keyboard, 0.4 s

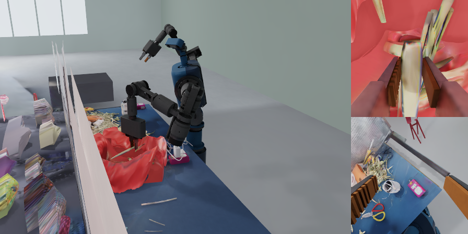R -237 464 2510, -63 77 -1, 42 36 83, 68. L -206 721 1547, 1 100 1, 77 0 -64, 19. Base. Head 30 58. Camera 822, 0 34 94, 100 0 0

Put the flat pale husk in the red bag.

L> d3 f4 s7 k1 q1 x3
